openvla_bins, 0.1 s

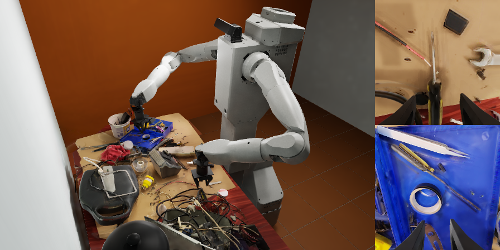R -287 33 1787, 11 85 51, -48 50 -72, 27. L 76 316 1466, 2 85 53, 96 -16 22, 48. Camera 1134, 0 -83 -56

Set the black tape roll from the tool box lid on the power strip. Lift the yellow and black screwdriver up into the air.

128 128 128 128 128 128 76 128 128 128 128 128 128 140
